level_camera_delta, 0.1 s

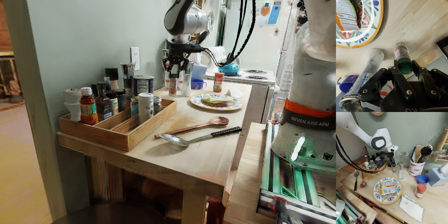R 35 171 990, -5 98 19, -96 0 -27, 40. Camera 293, 1 35 94, 100 -3 0

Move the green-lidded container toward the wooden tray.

R500479464501484501460
